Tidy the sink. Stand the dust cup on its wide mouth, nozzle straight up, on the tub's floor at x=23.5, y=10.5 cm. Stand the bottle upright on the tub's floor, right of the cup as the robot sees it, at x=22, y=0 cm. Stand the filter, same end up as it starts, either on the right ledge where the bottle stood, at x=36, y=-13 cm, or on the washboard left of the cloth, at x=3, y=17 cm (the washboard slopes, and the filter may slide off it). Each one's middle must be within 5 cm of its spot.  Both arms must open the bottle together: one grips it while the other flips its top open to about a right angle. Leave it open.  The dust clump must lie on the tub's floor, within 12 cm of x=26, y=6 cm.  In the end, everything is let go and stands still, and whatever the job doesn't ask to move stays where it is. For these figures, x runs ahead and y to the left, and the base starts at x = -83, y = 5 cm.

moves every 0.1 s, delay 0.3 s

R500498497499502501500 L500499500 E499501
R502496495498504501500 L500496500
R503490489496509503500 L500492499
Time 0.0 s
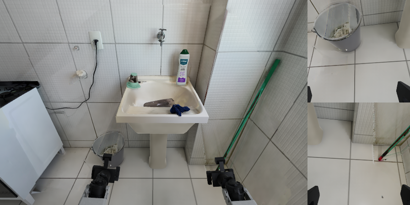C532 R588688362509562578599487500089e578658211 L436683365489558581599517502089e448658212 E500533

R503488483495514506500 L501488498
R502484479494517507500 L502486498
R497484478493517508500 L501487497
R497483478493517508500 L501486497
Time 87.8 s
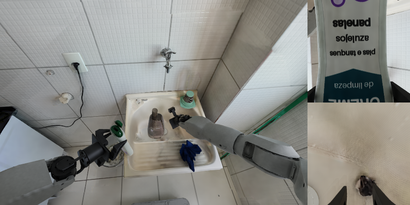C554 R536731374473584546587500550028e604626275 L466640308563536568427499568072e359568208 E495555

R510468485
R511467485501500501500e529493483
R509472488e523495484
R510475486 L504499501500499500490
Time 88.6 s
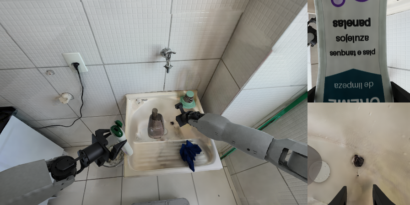C554 R542707366473584548587500550028e626620267 L465640308562537569426499567072e359568209 E495555

R510474489501500500500 L525499506500494500490
R504465484501499502500 L535499506500494499490
R506477492e513494489 L529497500e508521513
R511480492501501500500e514494488 L529498502500497499490e510525514
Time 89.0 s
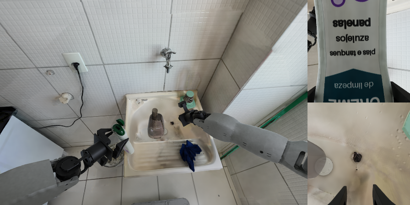C554 R545697362472582550587499549028e633616264 L468640310557537573422498562072e359571211 E495555

R512480486501501501500 L531500505500493500490
R507474479501499502500 L537505505498492500490
R509482487 L537497502500498498490
R515483490503500501500 L536494504501497498490
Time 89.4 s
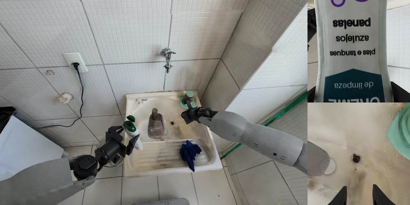C554 R547685360471580553587500549028e639613261 L477640313551536578417498555072e363581219 E495555

R519483486504500502500 L535495508501493500490
R521481479504499503500 L537499511500491501490
R519489485 L536497504500497498490
R522490486503500501500 L538495503501497498490
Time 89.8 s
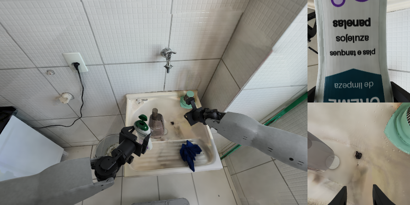C554 R550677355468578555587500550028e646608256 L489641315544537582412499548072e370592228 E495555

R523488483505500503500 L535497508501493500490
R525487475505499504500 L537498512501491501490
R525494482 L535496506501496499490
R525493484503500501500 L537495506501498498490e532520526
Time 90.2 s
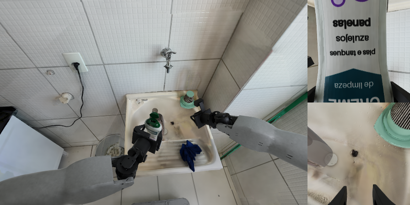C554 R557671350465573559586500550028e655601250 L501641318536537586408500539072e379604237 E495555

R525488482505499503500 L533498513501496500490e535518527
R527486475506498504500 L534498519502494501490
R525495482 L527494513502497500490
R524495483503500501500 L527494514
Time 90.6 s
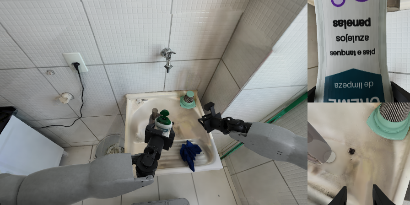C554 R565667343462568563586501551028e662592242 L512641321529537588405500531072e391613246 E495555

R522490480504499503500 L523499522501500500490
R527488474505499504500 L522501532502498502490
R526495482 L514497523502498502490
R521496484502500500500 L520494520
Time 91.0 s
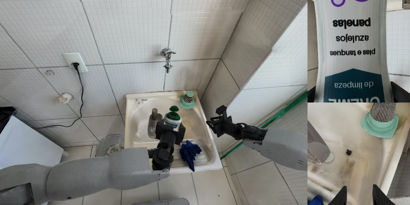C554 R574662337458561567585501552028e669581235 L522642327526537589404501528072e402619253 E495555

R517492483503499502500 L522498524
R520490479504499503500 L523501533
R520496485 L515496524
R514498490501500500500 L516498522
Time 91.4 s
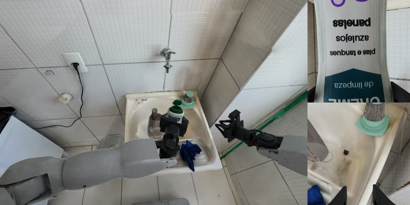C554 R582658331456555571585501553028e673570229 L527644337523537590403500525072e409621259 E495555

R508497492 L518505526
R507497491501499501500 L519509530
R506500492 L514513528
R504500496 L513517524
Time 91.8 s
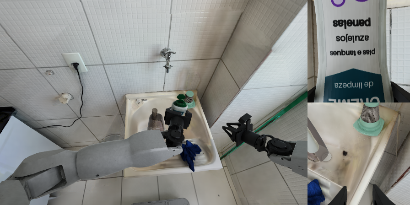C554 R589655327455551573585500553028e675562226 L533646347523537590403500525072e417622264 E495555

R501501498 L511521521
R500501498 L507526516
R499501498 L507530512
R499500498 L506533509
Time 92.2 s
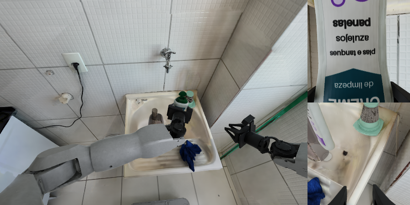C554 R591655325454551573585500553028e675559225 L536653356523537590403500525072e423623267 E495555

L505535505
L505534502
L505533501e513503500
L505520500e508499503
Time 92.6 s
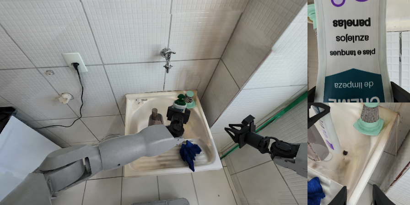C554 R591655325454551573585500553028e675559225 L537666362522537590403499524072e429625267 E495555

L505516501
L504510505
L504514504
L504516499
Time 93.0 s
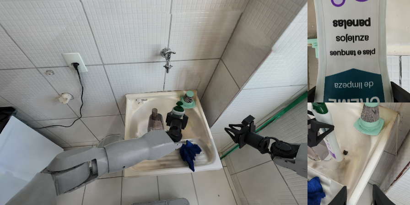C554 R591655325454551573585500553028e675559225 L537681361522538590403499524072e432628266 E495555

L505509497
L506505498
L505503500
L505505501
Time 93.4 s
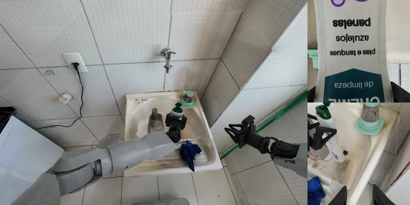C554 R591655325454551573585500553028e675559225 L537686363522537590403499524072e435629266 E495555

L504506499
L504504499
L505502499
L505502499
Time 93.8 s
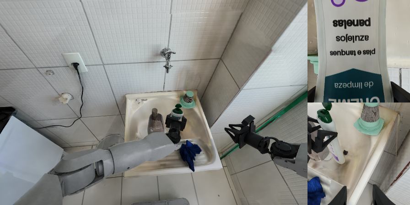C554 R591655325454551573585500553028e675559225 L537690363522537590403499524072e436630265 E495555

L505502499
L505501499
L505499499
L505497500
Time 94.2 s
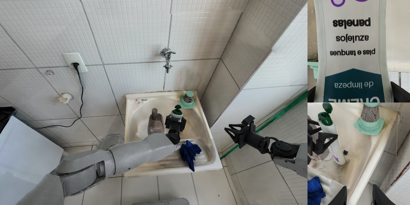C554 R591655325454551573585500553028e675559225 L537692363522537590403499524072e437630265 E495555

L505496500501501500519
L505496499501501500519
L504497499501501500518
L501502498
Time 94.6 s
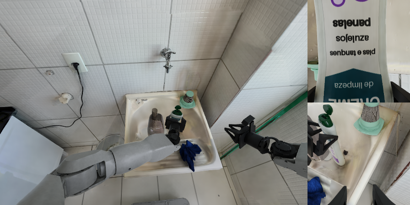C554 R591655325454551573585500553028e675559225 L537693363522537590403499524072e438631265 E495555

L498505498
L497504499
L498502499
L499502499
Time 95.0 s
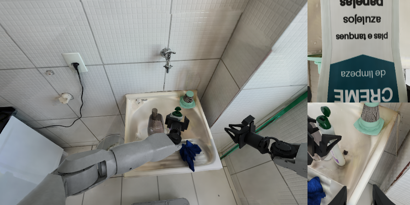C554 R591655325454551573585500553028e675559225 L539690363523534591403499525090e439631265 E495555

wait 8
L499498496
L498496493
L496493484
L495490476
L489489470
L486488468
L484480465
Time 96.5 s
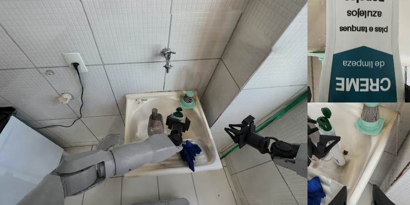C554 R591655325454551573585500553028e675559225 L540689361524535591403500525090e438631265 E495555

L482474463
L478468460
L474467459
L473466458
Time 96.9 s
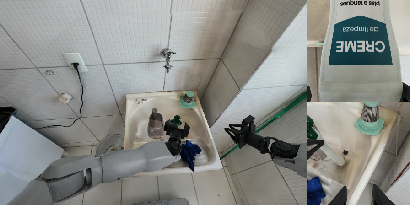C554 R591655325454551573585500553028e675559225 L536684349524535591403500525090e428630260 E495555

L473466459
L476467462
L478469464
L483478474
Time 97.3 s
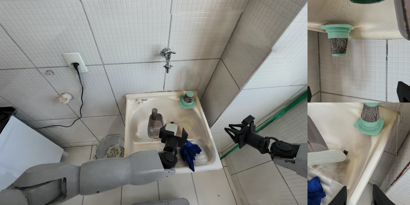C554 R591655325454551573585500553028e675559225 L528669331524535591403500526090e412626254 E495555

L488486482
L493494492
L497497497
L499498499
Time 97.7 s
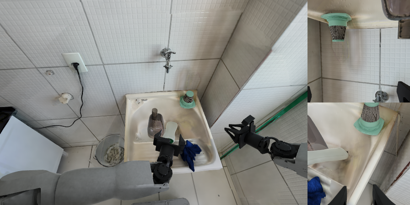C554 R591655325454551573585500553028e675559225 L521658319525535590403500526090e403622249 E495555

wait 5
L499501499497501498500
L500503497495503496500
L499505495492505493500
L497505496490506490500
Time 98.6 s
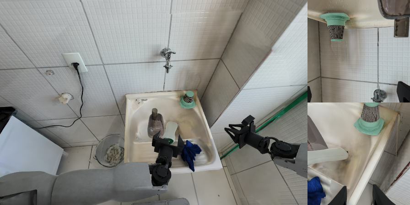C554 R591655325454551573585500553028e675559225 L520658318524535590403500526090e401621248 E495555

L496505496489506489500e483493484
L495505497491505491500e485494484
L496506496494503495500
L498507493493504495500
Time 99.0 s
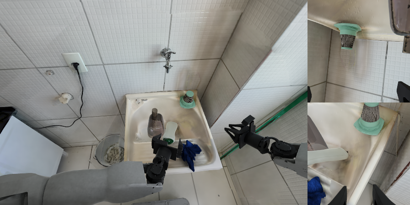C554 R591655325454551573585500553028e675559225 L521660315536543583407514533090e397619246 E495555

L500504495493505493500
L498503497493504493500
L496501501494502494500
L498501500495502495500
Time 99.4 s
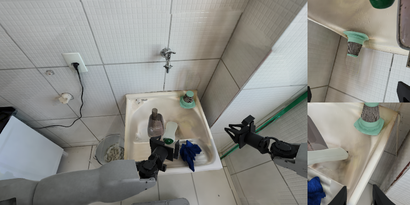C554 R591655325454551573585500553028e675559225 L520663312546548575411526538090e393617242 E495555

L499500501488493485500
L499498502480483474500
L499500501474475467500
L500504496472474466500e510522466
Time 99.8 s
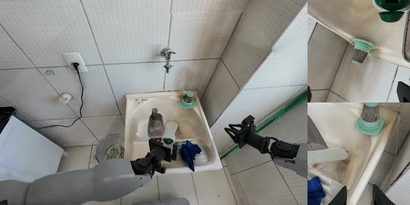C554 R591655325454551573585500553028e675559225 L520664311553550568416540536090e390616239 E495555

L501505494482484478500e508517474
L502503495481483476500e509516474
L503500498486487481500
L503498500484484479500
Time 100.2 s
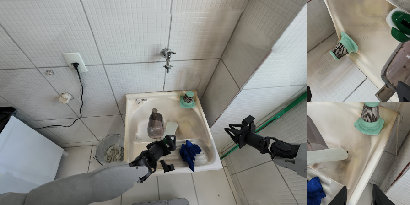C554 R591655325454551573585500553028e675559225 L518664313552550569433574497090e391620232 E495555

L503501497487488484500
L503500499484484479500
L504501497486488483500
L503499499484485479500
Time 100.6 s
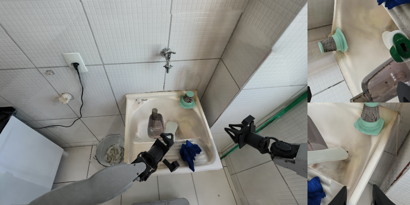C554 R591655325454551573585500553028e675559225 L518665312553551568462586465090e394626223 E495555

L503500497486488482500
L502500499484484479500
L503502496485487483500
L504500497483484479500
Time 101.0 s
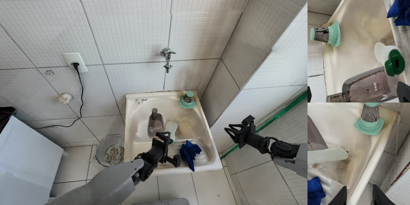C554 R591655325454551573585500553028e675559225 L518665312554551567489583446090e397630216 E495555

L504501497485487482500
L503500499483483478500
L504501496486487482500
L503501497481481475500
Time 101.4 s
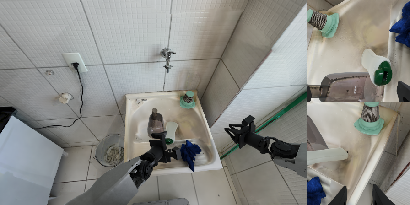C554 R591655325454551573585500553028e675559225 L518665312554551567522568431090e404636207 E495555

L504502497477480472500
L503500499475477469500e564519452
L507501495480483475500e557514461
L506501495485486481500e546508470
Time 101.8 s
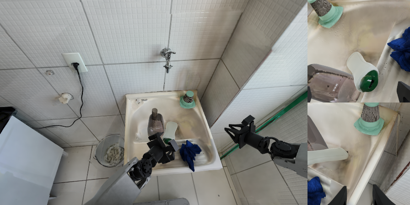C554 R591655325454551573585500553028e675559225 L518665312553550568557538427090e416642194 E495555

L505501497492493491500
L503500500498498498500
L498498503
L497498502
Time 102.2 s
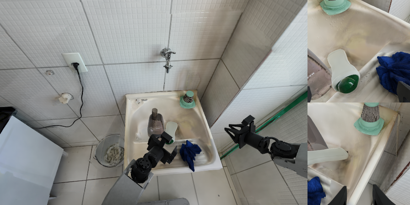C554 R591655325454551573585500553028e675559225 L520665311554550568578501437090e433647181 E495555

L498499502
L498499502
L499499501
L499499501
L499499501
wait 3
L501498501e500499502
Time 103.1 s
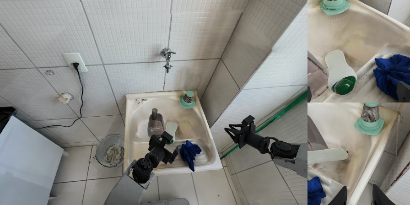C554 R591655325454551573585500553028e675559225 L520665311554550568579500438090e435647181 E495555

L505498503501499498500e497500506
L512497506502498496500e494500512
L517499507502498495500e491500518
L517501508502496495500e488499523
L514503511502494494500e485499527
L512508510501493495500e483497530
L506514510499491496500e482496531
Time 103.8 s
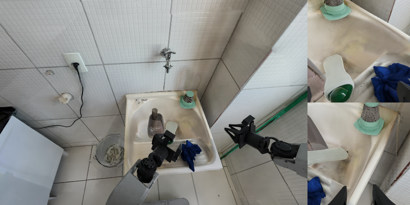C554 R591655325454551573585500553028e675559225 L524664313553546571581497442090e433647186 E495555

L501519508497489497500e482495532
L494523507496488499500e482493531
L488527505495488500500e482492529
L482528504495488501500e483492527
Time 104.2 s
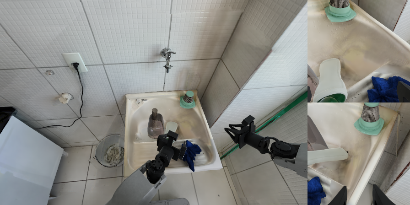C554 R591655325454551573585500553028e675559225 L529669316547543577587490452090e427647196 E495555

L479528503495488503500e484492523
L480524501495490503500e487492520
L484518501496493502500e490494515
L489510501498495501500e494495509
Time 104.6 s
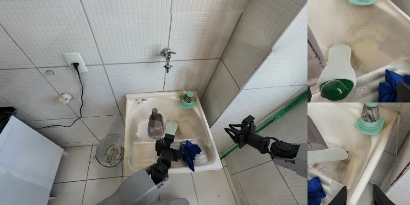C554 R591655325454551573585500553028e675559225 L524681317533549581594487470090e421645207 E495555

L495504501e498497504
hold
L502499498
L502500498
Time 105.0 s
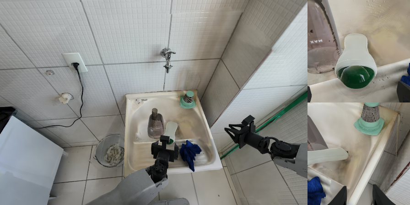C554 R591655325454551573585500553028e675559225 L518687317523554581597488480090e417643212 E495555

hold
hold
hold
L501501500
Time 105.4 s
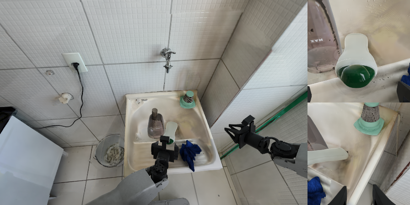C554 R591655325454551573585500553028e675559225 L518688317523554581597488480090e417643212 E495555

L501504501
L503511503500501501500
L504515505e513505495
L504517508e516506495
L508516507
L510515506
L507511511
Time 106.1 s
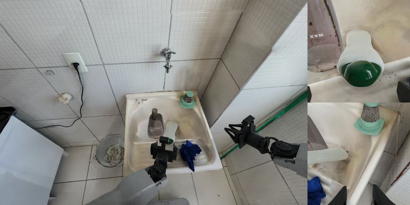C554 R591655325454551573585500553028e675559225 L518692318523554581597490479090e418643212 E495555

L506507514
L506504514
L505501511e511503501
L504501509e510503499
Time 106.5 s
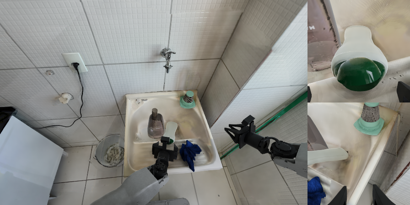C554 R591655325454551573585500553028e675559225 L520700321523555580597490480090e424646212 E495555

L503501507
L504504504
L504503505
L504502505
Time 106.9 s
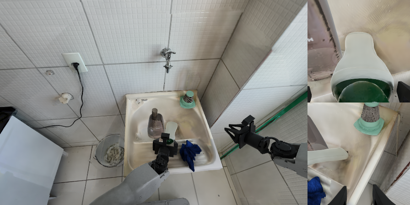C554 R591655325454551573585500553028e675559225 L520700326522554581597489480090e427647214 E495555

L504500505
L503499504
L503499502
L502498501
